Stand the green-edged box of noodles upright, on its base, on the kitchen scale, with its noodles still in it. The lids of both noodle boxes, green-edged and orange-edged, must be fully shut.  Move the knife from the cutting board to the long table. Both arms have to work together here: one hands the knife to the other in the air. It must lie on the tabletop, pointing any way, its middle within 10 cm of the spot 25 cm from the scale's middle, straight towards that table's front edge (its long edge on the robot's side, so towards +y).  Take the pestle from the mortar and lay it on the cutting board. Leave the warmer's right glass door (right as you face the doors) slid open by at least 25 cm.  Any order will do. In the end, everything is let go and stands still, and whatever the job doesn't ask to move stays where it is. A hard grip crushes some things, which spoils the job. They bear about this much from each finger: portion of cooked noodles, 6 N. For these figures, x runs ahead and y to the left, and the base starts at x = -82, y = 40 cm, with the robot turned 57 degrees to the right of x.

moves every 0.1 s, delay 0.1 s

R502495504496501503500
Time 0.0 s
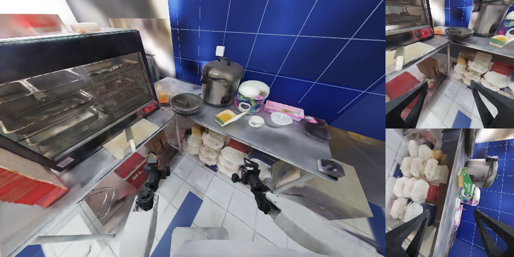C546 R576655326497537593498407537089e653614200 L451651328500532595600499501090e460645169 E500547

R503490507491504506500
R504480513488505509494
R505474518487506511494e494510512
R505474518486506511493e491513514
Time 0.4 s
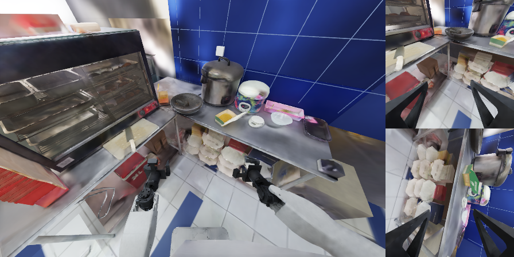C546 R578652329498551586507414551085e653614203 L451651328500532595600499501090e460645169 E500547

R503476516486506512500
R499479513484505513494
R505474518485507511500
R507471521486507511494e491511533
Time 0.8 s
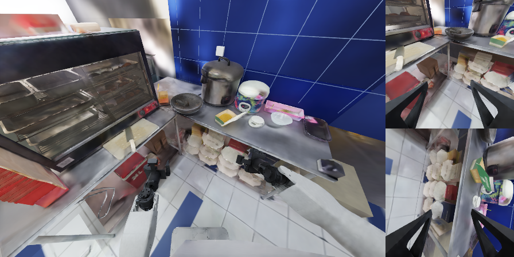C546 R580645334495570572524431569078e652616212 L451651328500532595600499501090e460645169 E500547

R507473521486506511500e489511533
R505474521487507512494
R501478516485506512500
R504475520486507512494e454538536
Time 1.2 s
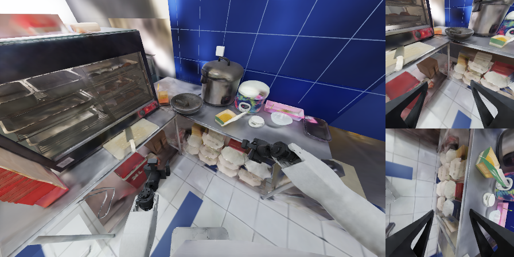C546 R584635340490583554537453580071e648620224 L451651328500532595600499501090e460645169 E500547

R501477519484507514500e454533542
R499477519482507515494e457524548
R502472522483508514500e469502544
R504471524488504515494e487479534
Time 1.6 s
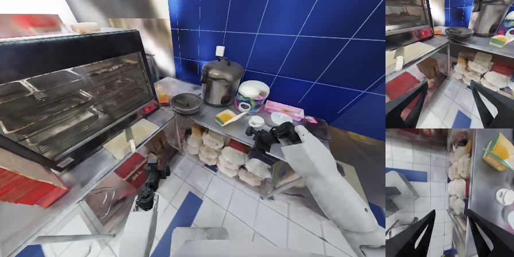C546 R586629345481592535549478584064e635628237 L451651328500532595600499501090e460644169 E500547

R502480515493503509500
R501485505495505501500 L501495500
R500486505493502505500 L501497499
R496490503492502507500
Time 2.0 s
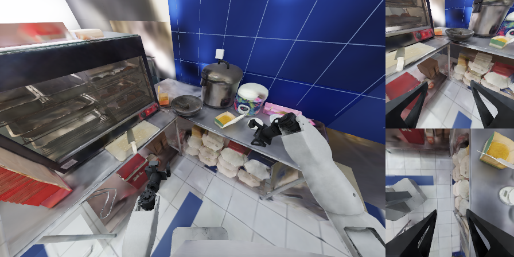C546 R588627349474592528555491583059e631627243 L451655328500532595600499500090e460642168 E500547

R499491503493505502500 L500502499
R502482508494503505500
R496485505493502506500
R499489503494504502500 L500502500
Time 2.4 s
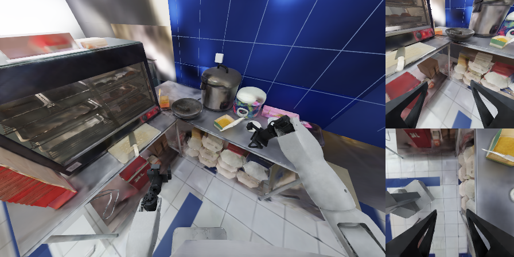C546 R592639349468593518556503583059e634631242 L454668324498532595600500502090e465645164 E500547

R500483508494503505500 L500502500
R496486505493502506500 L500503500
R498489503494504502500 L501502500
R499484506495503503494
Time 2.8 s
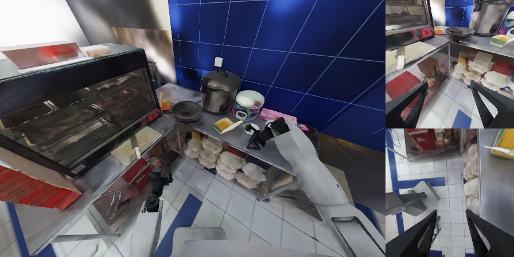C547 R588644350465593513559512580059e625629243 L449677325500533595600500500090e457643166 E500547

R494488503494503504494
R498487505491504505500 L499503500
R498486505494503504500 L500503500
R498489504497502502500 L500502500
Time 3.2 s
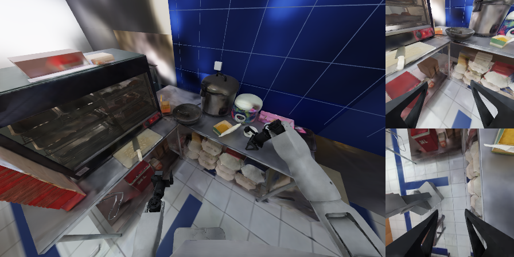C547 R590652350461592507562521576053e624631242 L450687325501532595600500499090e458645167 E500547

R497491501e499497501 L500503499e500497501
R494497500e500504500 L500505499e500504500
R494499500e500506501 L500507500e500507500
R495499500e501506501 L500506500e500507500
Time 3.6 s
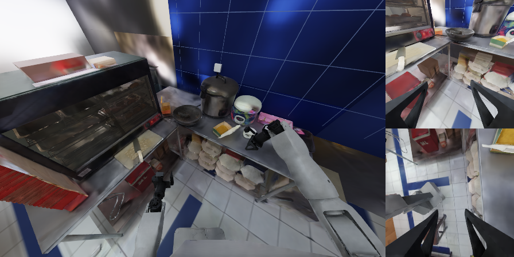C546 R593655352461592506563522575053e626632245 L452692326501532595600499499090e460646170 E500547

R497499500e502506500 L500503500e500507499
R498499500e503505500 Le500507498
Re503505500 Le500507498
Re504505500 Le500507498
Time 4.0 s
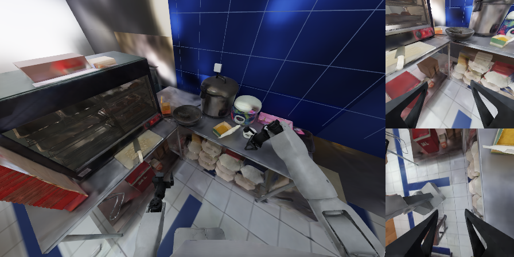C546 R592655352460592506563522575053e625632245 L453693326501532595600499499090e460647170 E500547

Re504504500 Le500506498
Re504504500 Le499506498
Re504504500 Le499506498
B505499501
B510498502
B515497503
B518496503
B519495503
B519495503
